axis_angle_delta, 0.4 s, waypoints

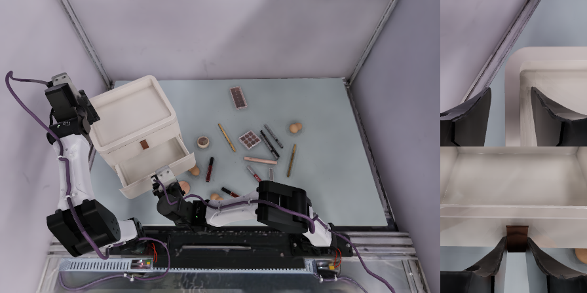R 186 224 121, 84 52 -18, 52 -85 0, 20. L 350 474 270, 74 44 -51, 51 -86 0, 44. Camera -175 7 949, 51 3 -86, 1 -100 -2

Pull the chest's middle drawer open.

right position: -4.0 -2.7 0.0; rotation: 0.44 0.00 -0.90 1.1; gripper: 1.3
left position: 0.0 0.0 0.0
